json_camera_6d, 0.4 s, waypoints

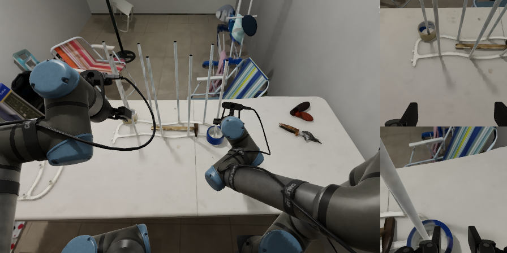R 184 -22 948, 15 -11 98, 98 16 -13, 35. L -261 -25 660, -2 19 98, 100 -2 2, 88. Camera 927, 1 -62 -78
{"right": {"position": [0.184, -0.022, 0.948], "rotation": [0.141, -0.982, -0.128, 0.978, 0.159, -0.135], "gripper": 0.035}, "left": {"position": [-0.261, -0.025, 0.660], "rotation": [-0.020, -0.982, 0.190, 1.000, -0.016, 0.020], "gripper": 0.088}}

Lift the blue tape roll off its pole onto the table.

{"right": {"position": [0.199, 0.036, 1.011], "rotation": [-0.149, -0.984, -0.098, 0.978, -0.161, 0.131], "gripper": 0.036}, "left": {"position": [-0.261, -0.025, 0.660], "rotation": [-0.020, -0.982, 0.190, 1.000, -0.016, 0.020], "gripper": 0.088}}
